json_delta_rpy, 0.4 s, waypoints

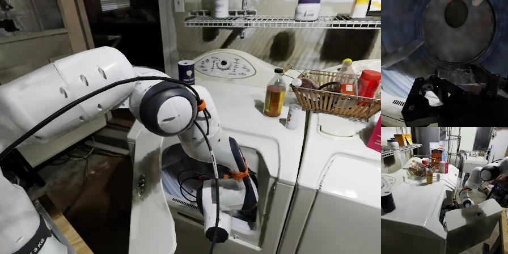R 655 -69 -262, 83 48 -30, 50 -87 0, 89. Camera 38 -449 452, 63 57 -52, 65 -76 -3

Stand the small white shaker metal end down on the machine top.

{"arm": {"position": {"x": -53.3, "y": -32.7, "z": 36.7}, "rotation": {"roll": 1.2, "pitch": -0.9, "yaw": 4.3}, "grip": 1.00}}
